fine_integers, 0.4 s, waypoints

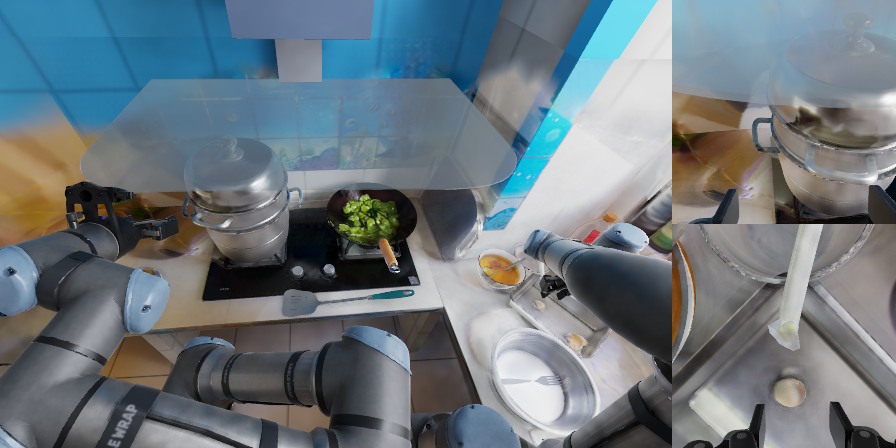R 381 -730 286, 5 -1 -100, -16 -99 0, 47. L 374 365 641, 84 0 -54, -1 -100 -2, 88. Camera -73 -4 1109, 68 -4 -73, -3 -100 3
38149,-73019,28612,31248,-2499,845,4715,37437,36490,64122,-27454,203,-15054,8760

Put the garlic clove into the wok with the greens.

38005,-72657,23128,31268,-2503,807,4760,37438,36489,64124,-27453,204,-15054,8760
